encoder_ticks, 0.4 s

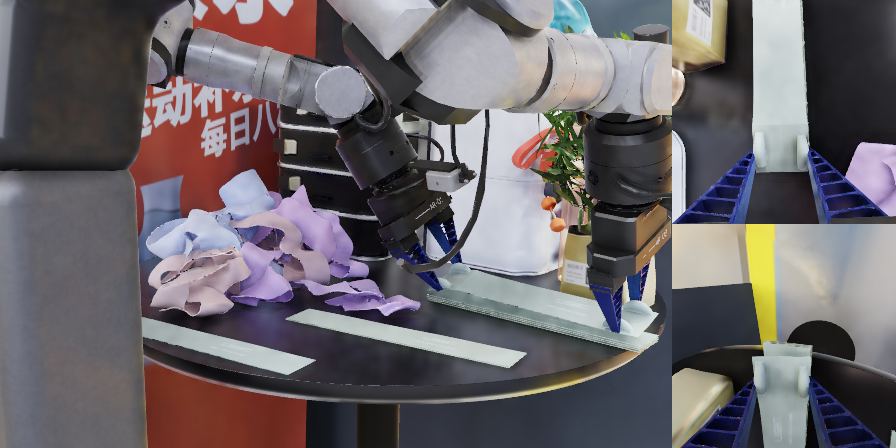R joints -32 -38 6 -66 -43 69 -1, 469 -369 36, 31 0 -95, -95 -1 -31, 49. L joints -62 7 -55 -47 53 44 137, 467 -119 36, 27 -48 -83, -95 -1 -30, 49. Camera -421 -762 329, 71 68 -20, 69 -72 0
1680,1615,2120,1294,1562,2834,2035,49,1345,2128,1426,1514,2656,2545,3609,49

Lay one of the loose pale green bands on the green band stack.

1684,1612,2116,1287,1557,2839,2034,62,1348,2137,1425,1493,2648,2553,3598,62
